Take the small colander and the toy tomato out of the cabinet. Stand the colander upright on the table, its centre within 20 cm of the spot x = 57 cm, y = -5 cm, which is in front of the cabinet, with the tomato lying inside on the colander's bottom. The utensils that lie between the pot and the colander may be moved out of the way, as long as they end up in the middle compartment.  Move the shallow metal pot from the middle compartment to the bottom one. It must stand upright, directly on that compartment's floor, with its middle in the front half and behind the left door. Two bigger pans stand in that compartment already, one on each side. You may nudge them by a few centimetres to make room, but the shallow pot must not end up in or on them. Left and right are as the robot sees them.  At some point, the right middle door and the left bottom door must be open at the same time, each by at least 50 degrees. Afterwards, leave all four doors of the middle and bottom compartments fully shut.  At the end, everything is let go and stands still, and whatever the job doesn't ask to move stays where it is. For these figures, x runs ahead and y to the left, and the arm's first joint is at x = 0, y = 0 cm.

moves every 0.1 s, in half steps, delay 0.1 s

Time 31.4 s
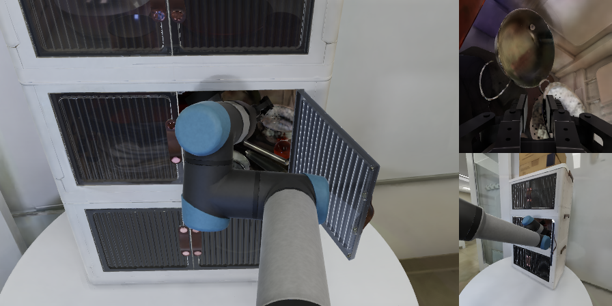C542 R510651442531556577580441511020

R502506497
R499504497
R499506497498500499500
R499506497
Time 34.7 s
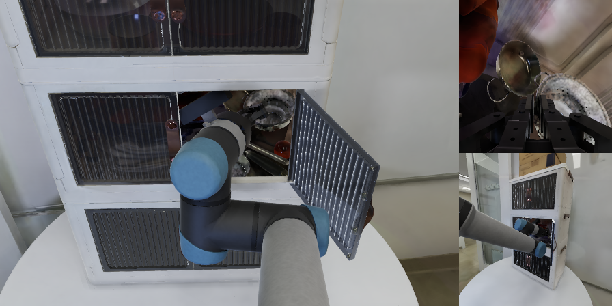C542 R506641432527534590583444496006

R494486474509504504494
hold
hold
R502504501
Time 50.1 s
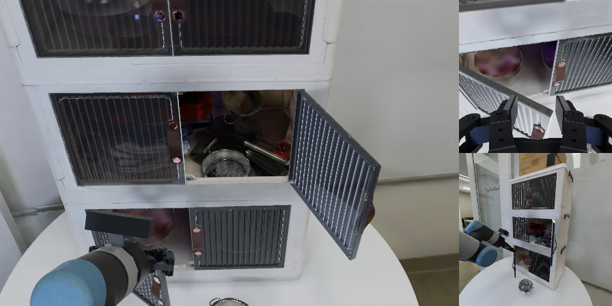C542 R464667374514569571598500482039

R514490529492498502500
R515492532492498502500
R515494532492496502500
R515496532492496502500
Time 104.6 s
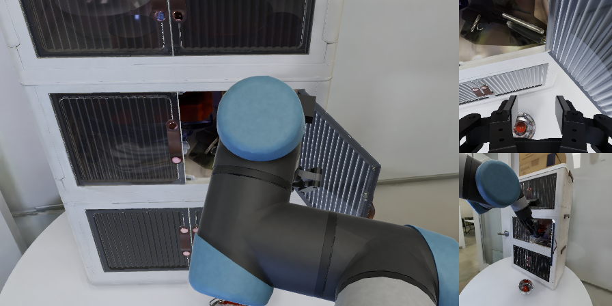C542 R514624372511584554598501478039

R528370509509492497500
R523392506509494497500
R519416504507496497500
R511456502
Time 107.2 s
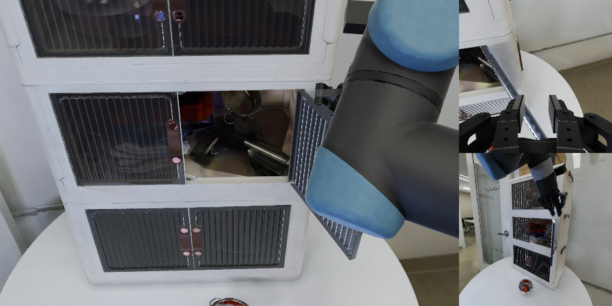C542 R542598376511579560599500483026

R534506504499500502495
R534506504
R534506504
R535508505
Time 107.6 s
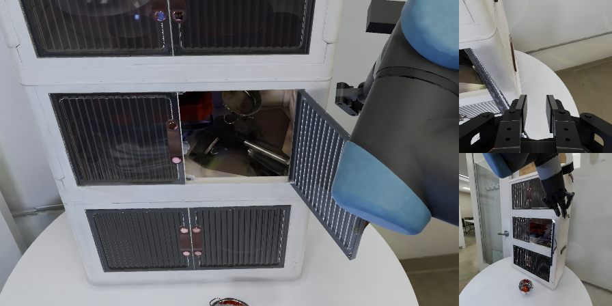C542 R548598376510579560599500483021

R531506504
R524516504
R515526503
R509524501
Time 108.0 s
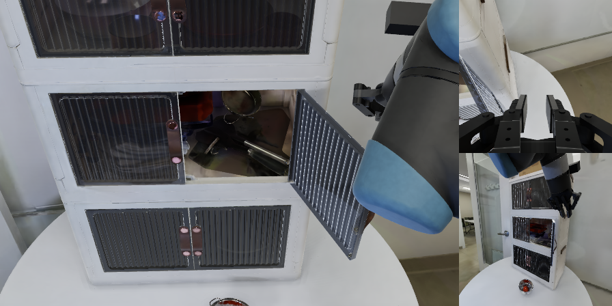C542 R553600377510579560599500483021

R503526499
R498532499
R497540498
R495534497
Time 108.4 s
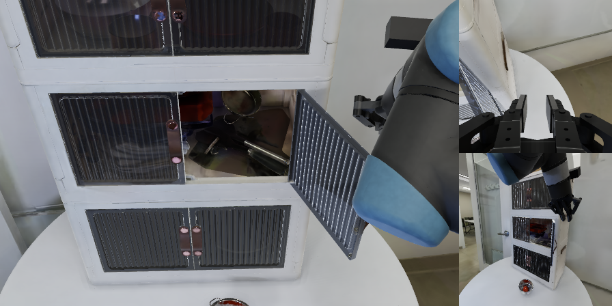C542 R553604376510579560599500483021

R486522493500498500500
R477514487
R471510483501498498500
R477508487
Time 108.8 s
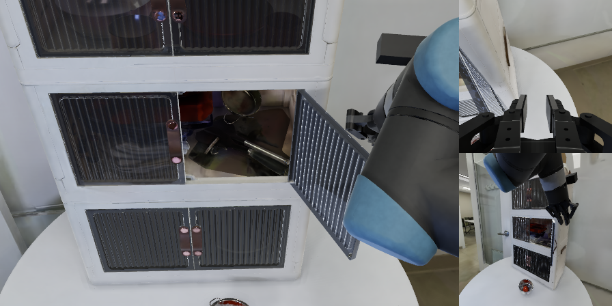C542 R551608375510579560599500484021

R476506489503498499500
R475504488
R467504485
R467504485500498500500
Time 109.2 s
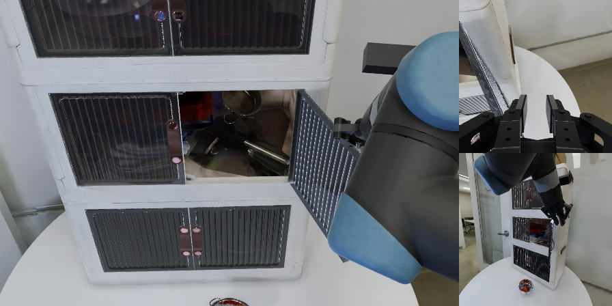C542 R547608373510578562599500485021

R467504485
R470504484503496499500
R468504483
R473504486
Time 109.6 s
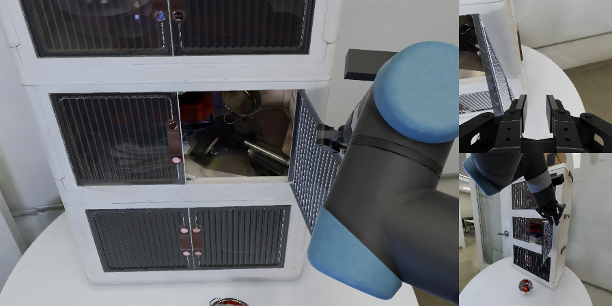C542 R541608370509577563599500486021

R471504490500498500500
R470504494
R466504494503496499500
R466502494
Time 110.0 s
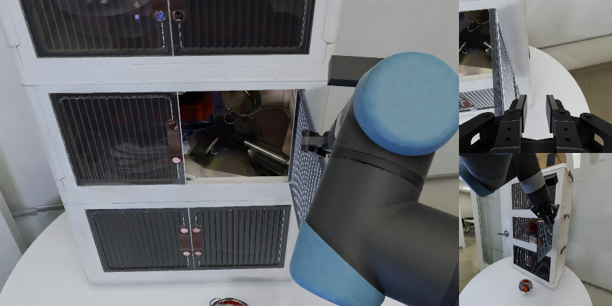C542 R536609368508577563599500487021

R464502492
R464502492500498500500
R464504492502496501500
R467504495
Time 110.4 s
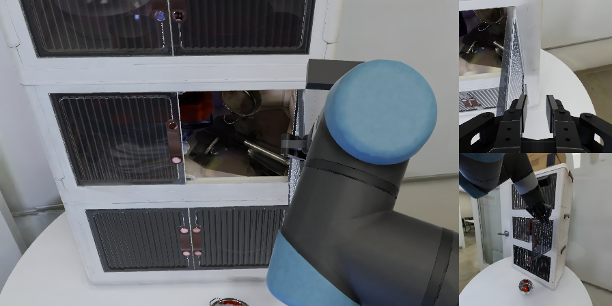C542 R530608367507576565599500489021

R465504498503496499500
R466504501
R464504502503496499500
R466504504
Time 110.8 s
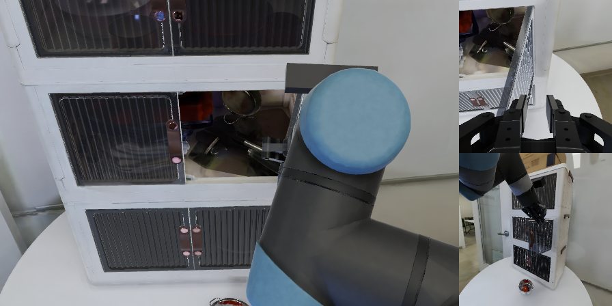C542 R524608367506575566600500491021

R466504504
R466504504500498500500
R466504504503496499500
R468504507
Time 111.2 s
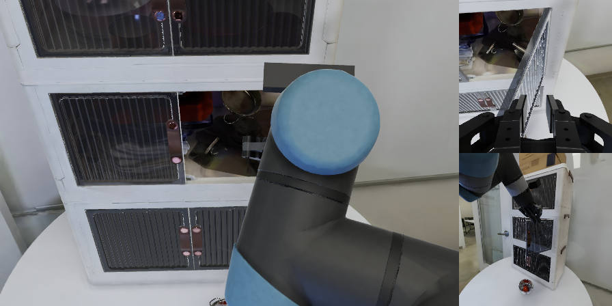C542 R518608368505574567600500493021

R469504510503496499500
R468504515
R468504515
R468506515502498501500
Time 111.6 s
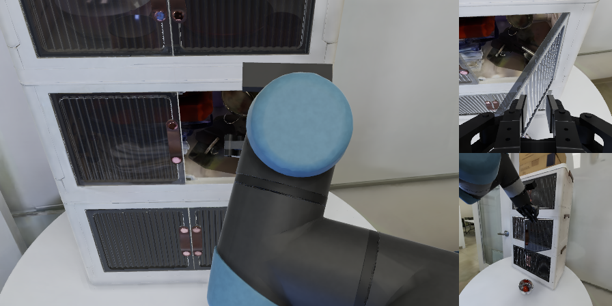C542 R513608370504573568600500495021

R468504515
R470504516502496501500
R470506519500496500500
R474506521503496499500
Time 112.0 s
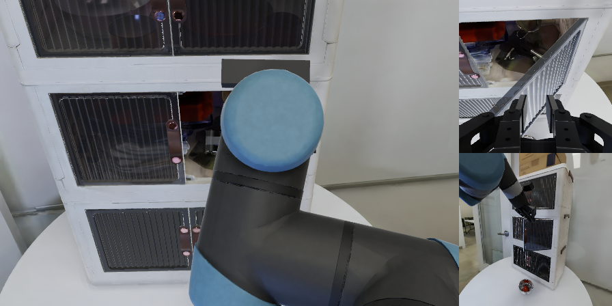C542 R507608372502572569600500497021

R474504524
R476502525503498499500
R476504525502496501500
R474504524
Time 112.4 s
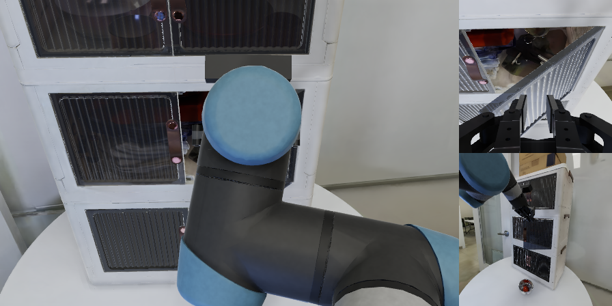C542 R503608376501571570600500498021

R478504521
R480502523501498498500
R484502528
R483502529503496499500
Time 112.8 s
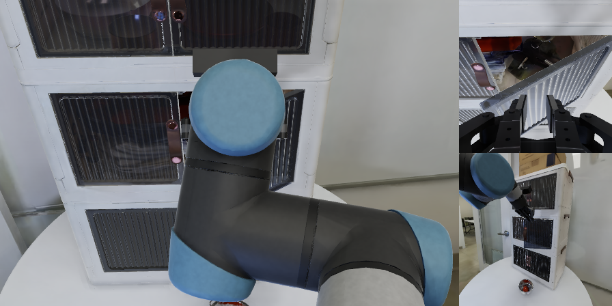C542 R499608380500570571600500500021

R481504531
R483504529502496501500
R483504529
R485502526503498499500
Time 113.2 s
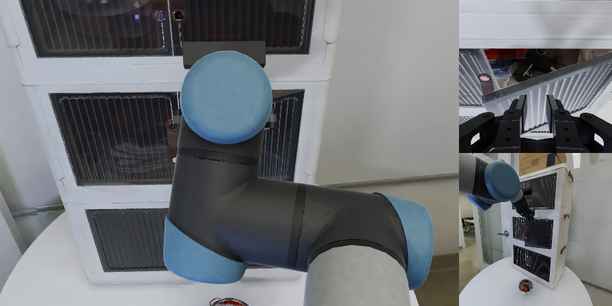C542 R496608385498570572600500502021

R486502520
R492502519
R494504520500498500500
R494504520
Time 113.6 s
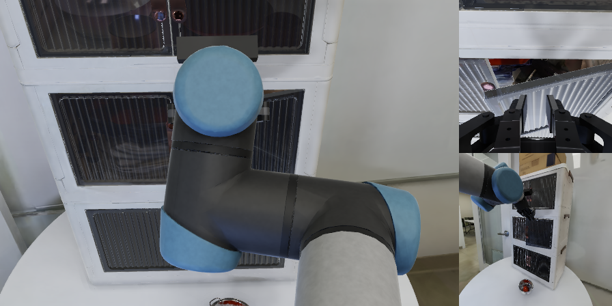C542 R494608389498569573600500503021

R492504519
R493504517500498500500
R494504515
R495504514
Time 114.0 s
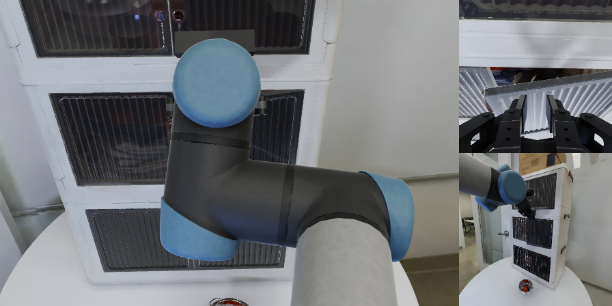C542 R493608392497568573600500504021

R497504512
R495506511
R496504509502498501500
R496504509
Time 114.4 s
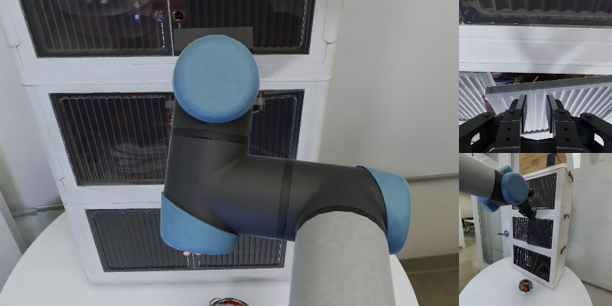C542 R493608393497568573600500504021

R496504509
R497506508
R497506508
R497506508
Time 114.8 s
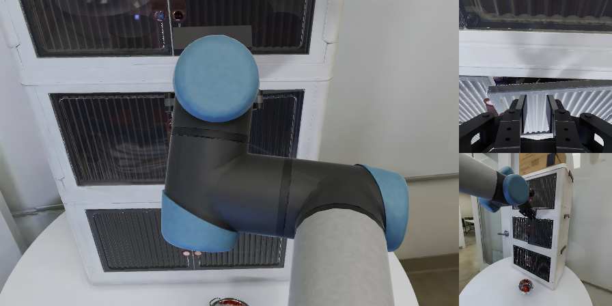C542 R492608395496567574600500505021

R497506508
R497504508
R497504508
R497504508
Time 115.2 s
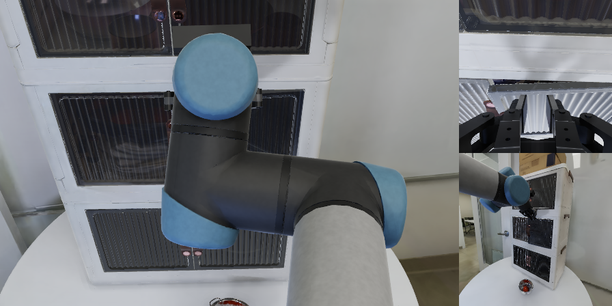C542 R492608396496567574600500505021

R498504506
R498506506
R497506508
R497506508
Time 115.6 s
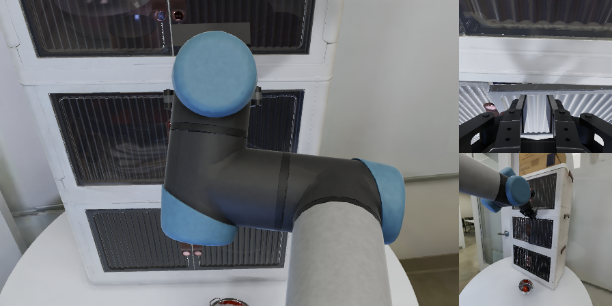C542 R492608396496567574600500505021

R498504506
R498504503
R499504502
R499504502
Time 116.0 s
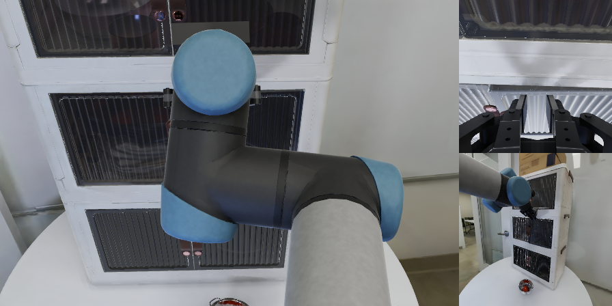C542 R491608397496567574600500505021

R499506502
R499504502
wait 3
R501502503
hold
hold
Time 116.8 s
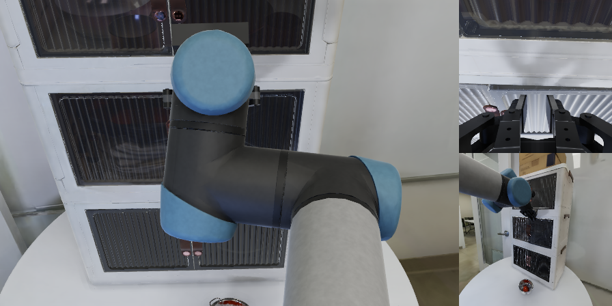C542 R491609398496568573600500505021

R501498503
hold
R501498503
R501500503
hold
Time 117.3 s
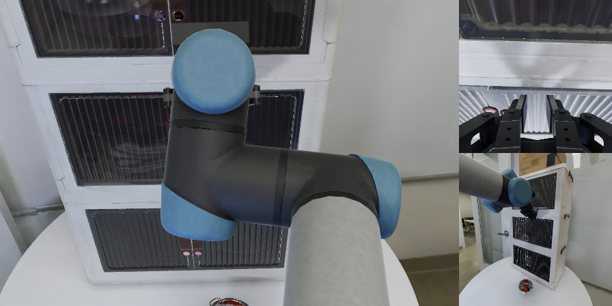C542 R491609398496568574600500505021

R499500504
hold
R499500504
hold
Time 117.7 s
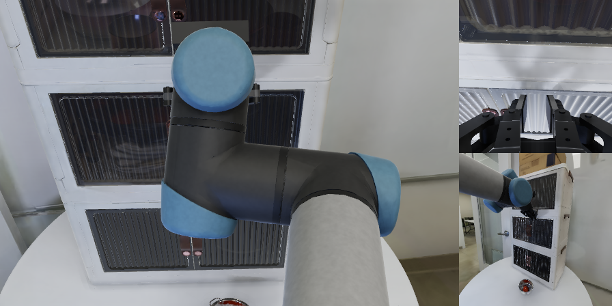C542 R491609399496568574600500505021

R501500503
R500500500
hold
R501500498
hold
R499468463500500500509
R498434431500500500509
R495408405500500500540
R494406406500500500532
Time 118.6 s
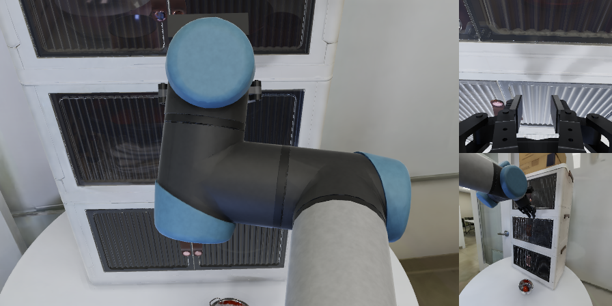C542 R491602391496568573600500505030

R494416413500500500540
R495424422500500500540
R498456453500500500530
R500480478500500500518
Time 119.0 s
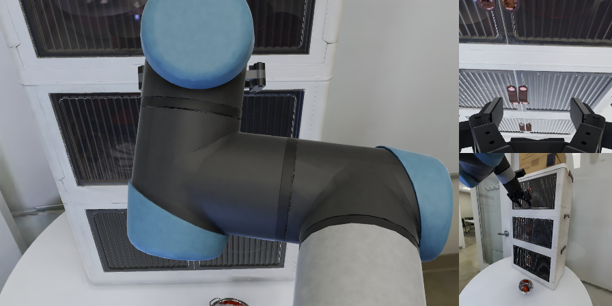C542 R490587377496568573600500505073

R501498498500500500506
hold
hold
hold
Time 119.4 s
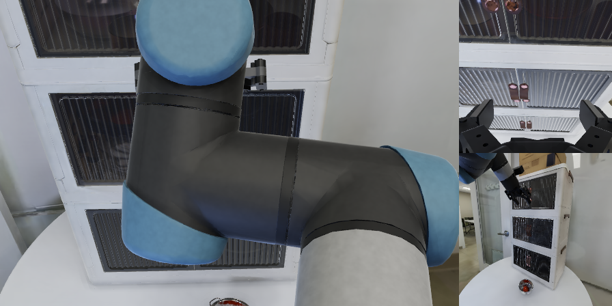C542 R490586375496568573600500505085

hold
hold
hold
hold
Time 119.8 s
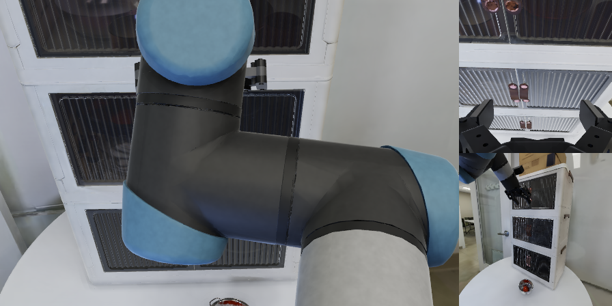C542 R490586375496568573600500505085

hold
hold
hold
hold
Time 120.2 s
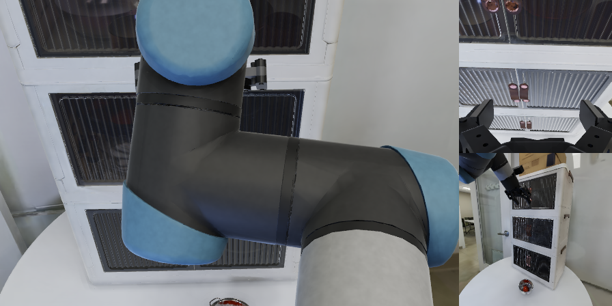C542 R490586375496568573600500505085

hold
hold
hold
hold
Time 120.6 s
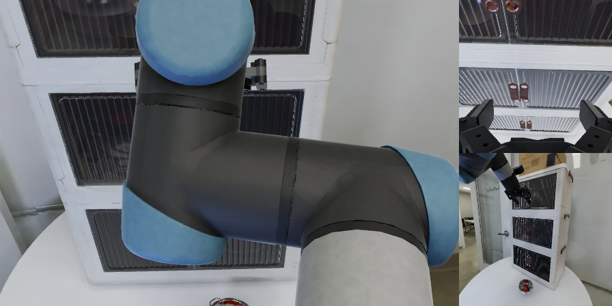C542 R490586375496568573600500505085

done
